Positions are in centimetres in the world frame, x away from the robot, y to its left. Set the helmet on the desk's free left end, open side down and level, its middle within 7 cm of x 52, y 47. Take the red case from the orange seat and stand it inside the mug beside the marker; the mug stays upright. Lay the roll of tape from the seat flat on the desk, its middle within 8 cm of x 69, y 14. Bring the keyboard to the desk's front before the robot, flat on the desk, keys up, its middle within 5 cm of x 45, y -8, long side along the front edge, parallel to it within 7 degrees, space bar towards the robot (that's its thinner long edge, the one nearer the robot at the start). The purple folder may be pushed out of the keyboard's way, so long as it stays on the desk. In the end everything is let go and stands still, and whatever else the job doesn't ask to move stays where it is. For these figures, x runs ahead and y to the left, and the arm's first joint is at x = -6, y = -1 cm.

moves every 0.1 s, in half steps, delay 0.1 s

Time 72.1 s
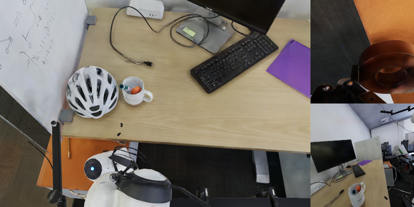C563 R461791331517592536409500542074e490640255

R529346402485506496490
R535380418487506496490
R545374419487506496490
R555368422487506496490
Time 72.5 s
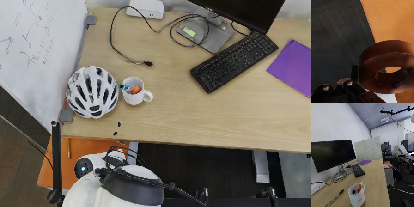C563 R459773319518594529410504543074e484617251

R572350441487506496490
R563376461492506498490
R570366478492506500490
R583362500496506501490
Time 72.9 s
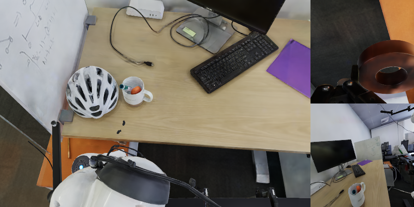C563 R464759312520595523410508544074e484600250

R596352521498506501490
R580382525499506502490
R584382540501504504490
R588380550503504505490
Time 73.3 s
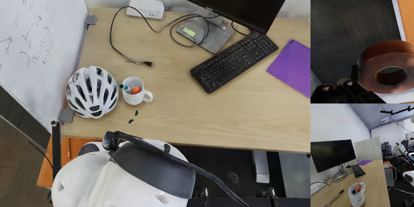C563 R474741313520596519411510544074e490581252

R596374566505504505490
R601366576507504506490
R576396555507504506490
R576398556507504506490
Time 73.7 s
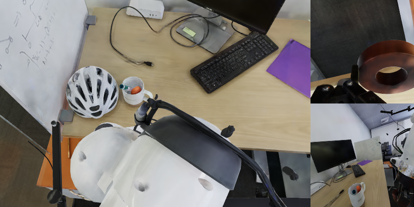C563 R485726322519596520410509543074e498569255

R576398561507502506490
R576404571507502506490
R574412577507502506490
R568422577507502506490
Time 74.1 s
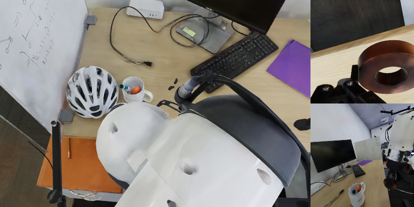C563 R494714331518596522409507542074e507560257

R552440558507502504490
R547450561507500504490
R544458566507500504490
R546460579507498504490
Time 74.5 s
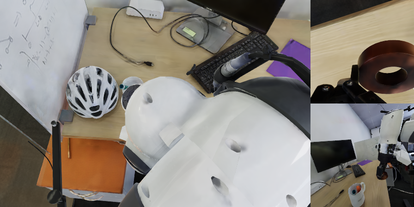C563 R501707341516596524409505540074e513556261

R539466575507500504490
R534474586509498505490
R526482592510496503490
R525488603510496503490
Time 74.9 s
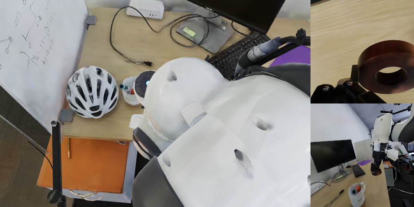C563 R507704349515595526408504538074e517555264

R522494591510498503490
R521508595510496501490
R520520601508494500490
R517528611510494501490
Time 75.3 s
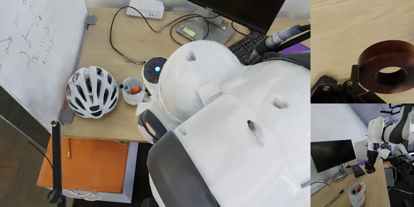C563 R510702361513595528406503534074e521556271

R516526598508496500490
R518532600510496501490
R515536604511494499490
R512540611511492499490
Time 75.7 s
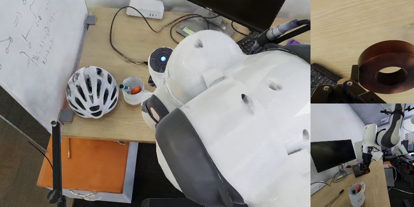C563 R512705372511595530404502530074e523562278

R510536596509494498490
R512538599510494501490
R511540601510494501490
R513542610510492501490
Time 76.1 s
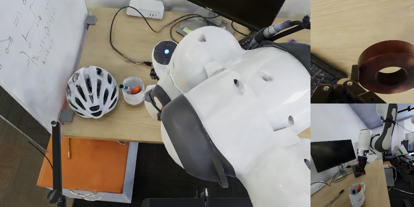C563 R514709384510594533403501525074e525569285

R511538594508494500490
R512542597509494498490
R512546599509494498490
R512550607509492498490
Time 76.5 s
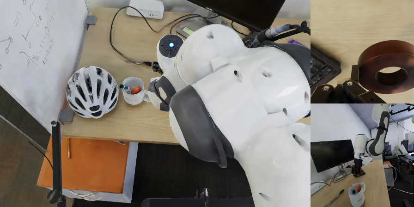C563 R515712396507593536402500520074e529576292

R510546590507494498490
R513556587505496497490
R512566584505496497490
R508570581505496497490
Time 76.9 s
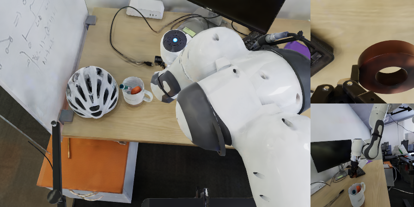C563 R517716407506592539401499516074e532585298

R506580568
R503584555
R501580542
R499572533
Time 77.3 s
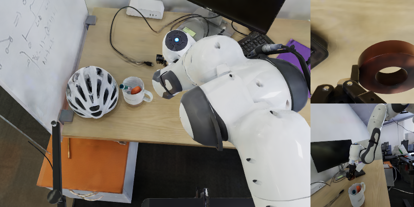C563 R518725415505591540401499514074e535596302

R499558527
R498550520
R498544516
R499540510
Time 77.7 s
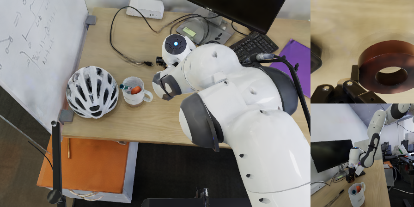C563 R518731418505591541401499513074e536604303

R500540508
R500540506
R499540504
R499536504
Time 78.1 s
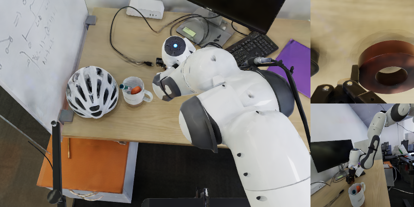C563 R518733418505591541401500513074e536607303

R499532504
R499526504
R499522502
R499520502
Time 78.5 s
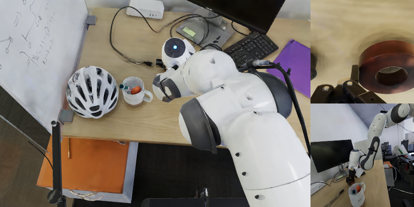C563 R518735419505591541401500513074e536610304

R500520500
R500518500
R499514502
R499508502
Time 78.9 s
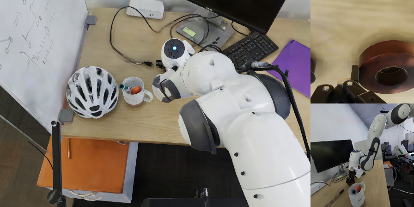C563 R518737419505591541401500513074e536611304

hold
hold
hold
R499500496
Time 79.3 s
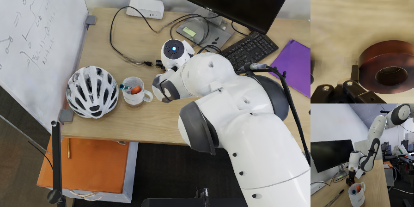C563 R518738419506591541401500514074e536613304

R499500496
R499500496
R501500496
R501500496
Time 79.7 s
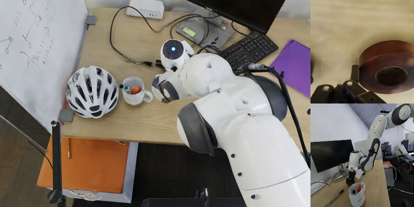C563 R518738419506591541401500514074e535613303

R501500496
R501500496
R501500496498500501514
R501500496498500501513
R501500496498500501513
R499500498499498502507
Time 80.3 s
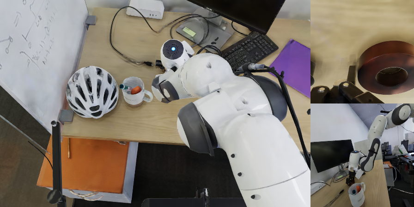C563 R518738419506591541401500514080e535613303

hold
hold
hold
R502496501
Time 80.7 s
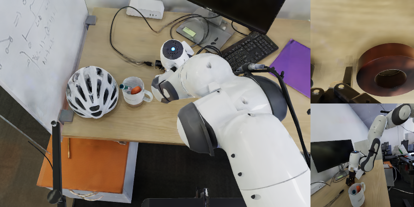C563 R518739419506591540401500515087e535613303

R504496501
R501496502
R499494502
R498464499
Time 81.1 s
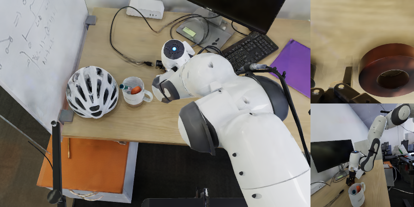C563 R518739419506591540401500514087e536612304

R499434498
R523424506502502494500
R550424516502506492500
R560440515501508490500
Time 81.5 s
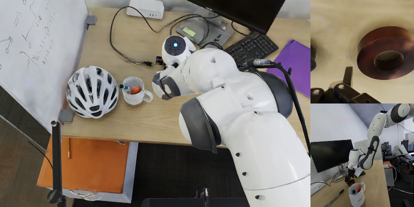C563 R518733420505591542401499514087e536609304

R575466521500510485500
R584484526500510485500
R588494533502512484500
R568496531501510488500
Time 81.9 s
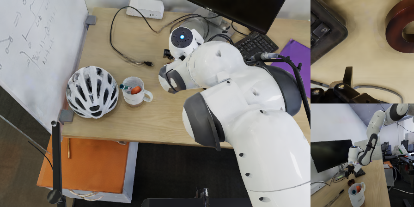C563 R527726424510589544401503517087e537604304

R568498538504510487500
R569498542506512487500
R580500549506514485500
R562504544505512489500
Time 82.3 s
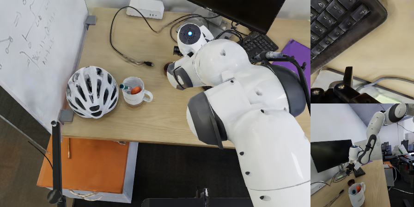C563 R541724428517588544403509521087e540605304

R565502543507514490500
R570498540508514488500
R580496541508516486500
R561496536507514490500
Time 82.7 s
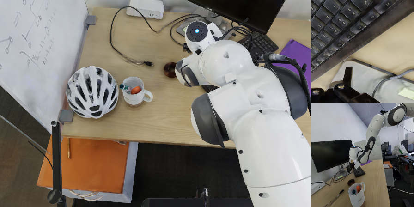C563 R552723432524586545404513526087e542608305

R561494534507514490500
R567492529507516490500
R575490529507516490500
R561492525507514490500
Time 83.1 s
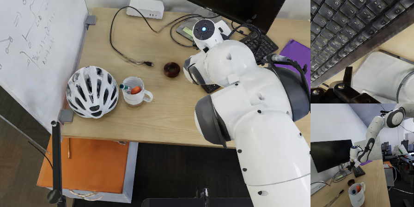C563 R564721434530584545407517531087e544610306

R553492525507512491500
R544494523507512491500
R535496522506512493500
R530496521506510493500
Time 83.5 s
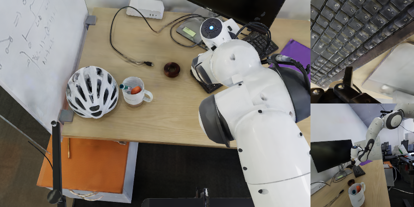C563 R573720435535582545409519536087e546610306

R523498521506508493500
R517498519505508495500
R513498520505508495500
R511498520505508495500
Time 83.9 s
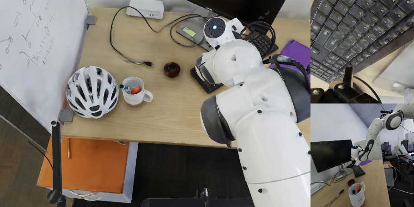C563 R579719435538581544410521539087e547611306

R511498520505506495500
R511498520505506495500
R505500520505506497500
R498502520505504497500
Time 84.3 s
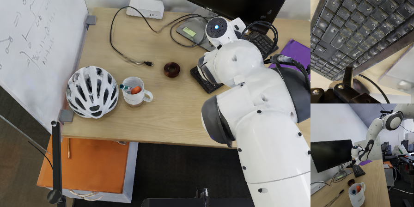C563 R582718436540580544411521540087e548612307

R495502519505504497500
R491502518503504497500
R491502518
R491502518
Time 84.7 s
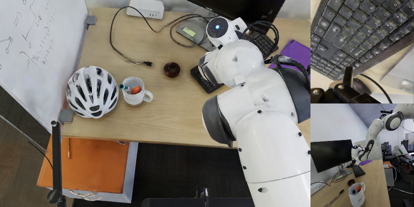C563 R583718436540580544411522541087e548612307

R489500518
R489496518
R490492514
R493490510
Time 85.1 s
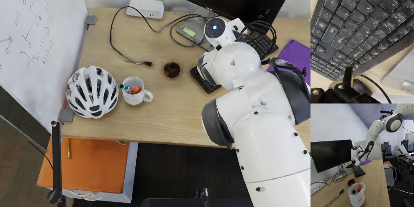C563 R582719437541580544412522543087e548615307

R495492505
R498496499
hold
R502500494
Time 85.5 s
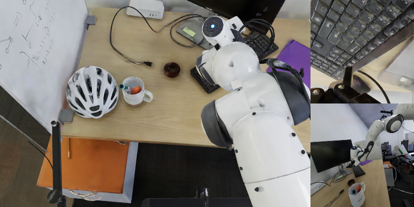C563 R581718439542579545412522543087e548616307

R502500494
R501500496
R501502496
R501502496
R501500496
R501500496
R501500496
R490528491
R479554488
R472566488
R475578493
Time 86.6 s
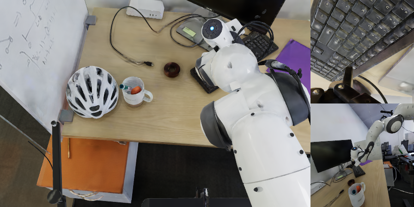C563 R581722437542580544412523543087e548617306

R483578501
R492556492501498502500
R496536476496498505500
R496516463485496510500
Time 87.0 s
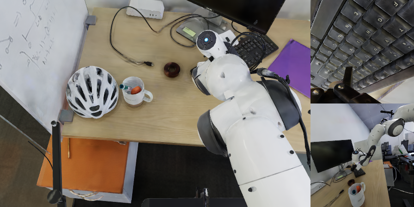C563 R578732433542580542413523543087e547623306

R494512446471494515500
R493512428459492520500
R492508419450492521500
R492502409448490521500
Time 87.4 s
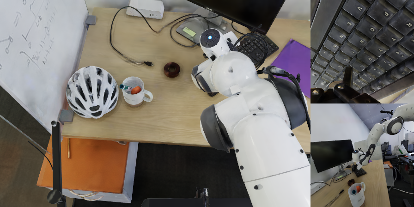C563 R578735429538585536411523540087e549621306

R490500404448488521500
R489498397449486519500
R490496393451484520500
R496492395461482514500
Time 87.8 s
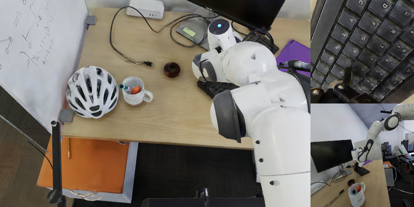C563 R577737416529595513408524530087e554612307

R501488394468480512500
R507486392475480508500
R511484387478478506500
R515482388486478504500
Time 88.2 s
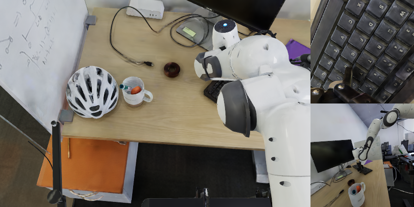C563 R578738405525597501405524520087e556606307

R518480391493476504500
R522478392498474501500e522396479
R527478389498472501500
R531478390498472501500
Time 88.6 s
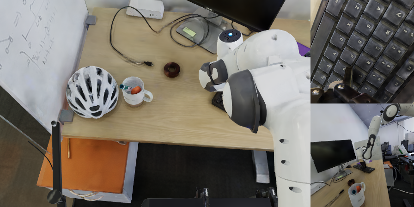C563 R580738390525597498404525509087e556595306

R532478393499472504500
R525456409500478508500
R520438422501484513500
R532428461504496524500
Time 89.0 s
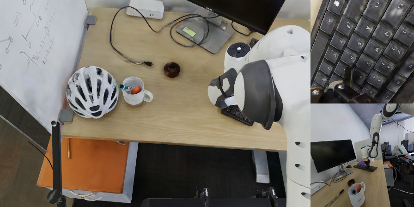C563 R585737377524597500403524500087e560586303

R546422500505506533500
R548430520508510531500
R567446535508512531500
R571462543506512531500
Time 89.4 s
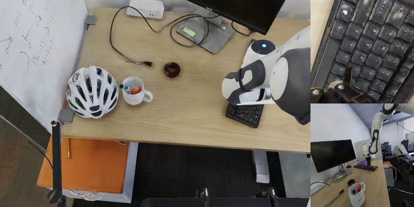C563 R590731374513599500401513503087e570579300

R570476555506514531500
R551482554506510524500
R557490562506510524500
R560498567507512527500
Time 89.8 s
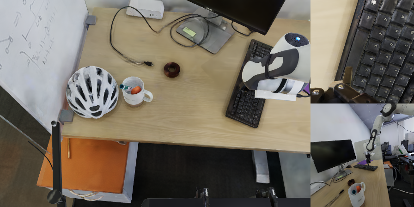C563 R602726377498600501401498512087e586579296

R573500574506514529500
R563502563508510523500
R560520558508512525500
R549534553509514525500
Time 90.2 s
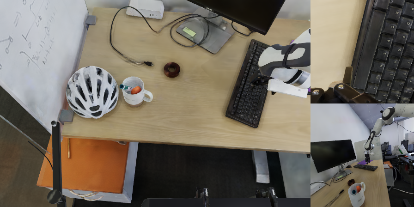C563 R610726383486599502403486519087e595585295

R541540553509514527500
R535532547509510519500
R529530539506506514500
R521526535506504510500
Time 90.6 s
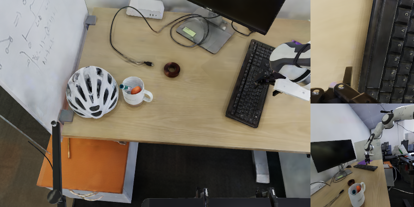C563 R614732385476597504406475525087e602594294

R516524532506504508500
R515518529507502506500
R518514524507502504500
R521512522506500502500
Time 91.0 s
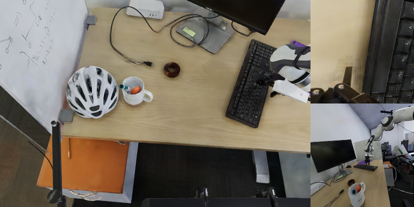C563 R613736387473596505408472527087e603599295

R521508522506500502500
R521508522506500502500
R521508520506500502500
R519508520
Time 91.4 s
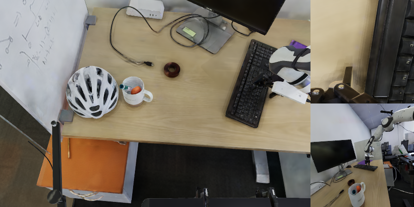C563 R613738387472596505408472527087e603602295

R520508518
R520508518
R520508518506500500500
R520508518506500500500
R518508517506500500500
R518508517506500500500
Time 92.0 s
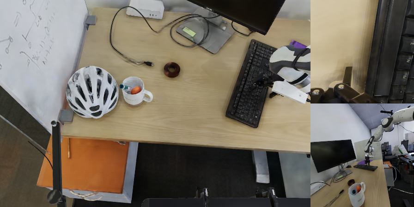C563 R614738388472596505408472527087e603602295

R517508515
R516508511
R500500500500500500500
hold
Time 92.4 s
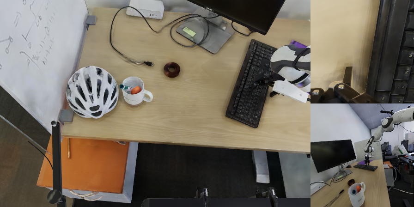C563 R615738389472596506408471527087e603603295

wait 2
R488498497
R478496496
R463496492502500501500
R447496487502502501500
R437496480502506499500
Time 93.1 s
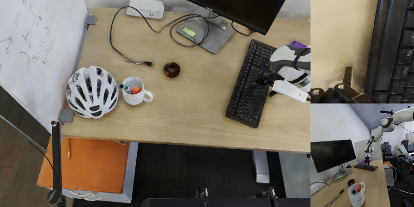C563 R613738389471596507408471526087e603603295

R431496470501508498500
R425496463498512499500
R421496457496514499500
R500500500500500500500
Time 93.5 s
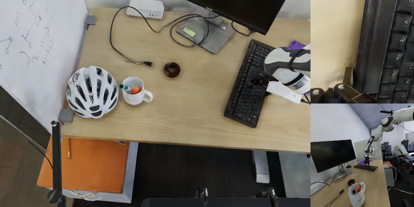C563 R609738390472595510408470527087e602601295

hold
hold
hold
hold
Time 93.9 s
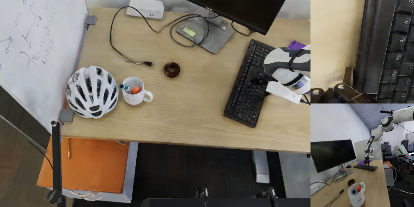C563 R609738390472595511408470527087e602601295

hold
hold
hold
hold
